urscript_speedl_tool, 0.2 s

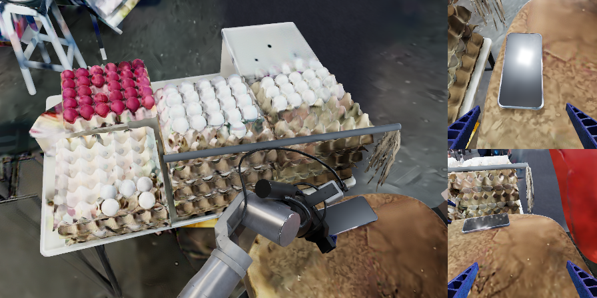R 564 681 141, -14 29 95, 99 3 14, 103. L 294 764 362, 70 64 33, 42 1 -91, 103. Camera 953, 5 80 59, 100 -6 0

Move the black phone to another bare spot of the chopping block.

speedl(in_tool([0.000, 0.000, 0.000, 0.00, 0.00, 0.00]), a=5) # right
rq_move(0) # right
speedl(in_tool([0.006, -0.005, 0.043, 0.00, 0.00, 0.00]), a=5) # left
rq_move(0) # left
